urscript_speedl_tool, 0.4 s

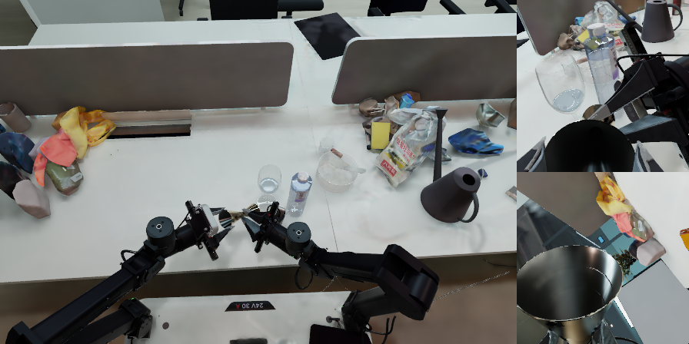R -30 802 376, -81 8 58, -31 79 -54, 21. L -77 760 344, 84 17 52, 48 21 -85, 51. Camera 983, 1 84 55, 100 -1 0

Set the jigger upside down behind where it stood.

speedl(in_tool([0.001, 0.000, 0.000, 0.00, 0.01, 0.00]), a=5) # right
rq_move(109) # right
speedl(in_tool([0.003, 0.002, 0.001, -0.01, 0.00, 0.02]), a=5) # left
rq_move(154) # left
